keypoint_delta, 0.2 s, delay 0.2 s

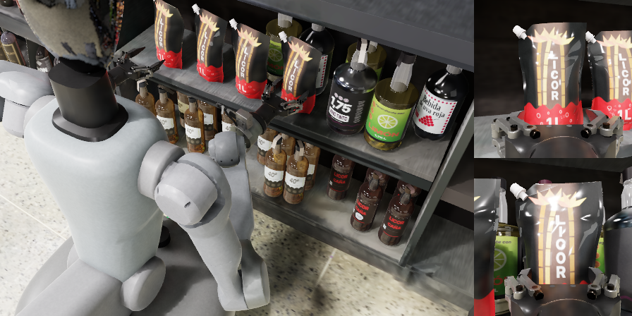R 174 828 1065, 67 -19 71, 73 0 -69, 82. L -263 852 1245, 69 -4 72, 73 1 -69, 97. Camera 1427, 0 73 68, 100 0 0

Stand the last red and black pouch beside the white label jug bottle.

R499514501529503474471503528 L500500500503500497497500503
